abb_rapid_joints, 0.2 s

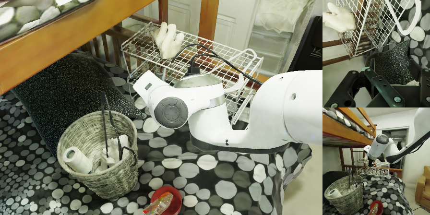R joints 42 7 -19 -116 -81 157 12, 670 265 407, 83 -9 -56, -55 11 -83, 65. Camera 3 396 1000, 70 -15 -70, -21 -98 0
MoveAbsJ [42.1,7.0,-18.8,-116.4,-80.6,156.9,11.7], vmax, fine, tool0;
g_MoveTo 64.6;

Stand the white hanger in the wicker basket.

MoveAbsJ [43.5,2.9,-18.4,-122.2,-87.0,153.1,7.2], vmax, fine, tool0;
g_MoveTo 68.1;
